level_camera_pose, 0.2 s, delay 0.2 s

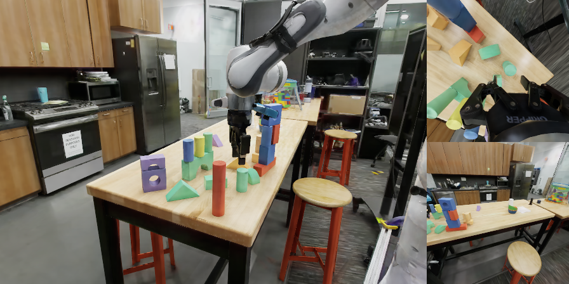R 87 289 741, 3 100 -1, 21 -1 -98, 67. Camera 399, 0 30 95, 100 -1 0
R522572435503600499521499402067

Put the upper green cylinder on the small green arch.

R525575434500600500523500403066
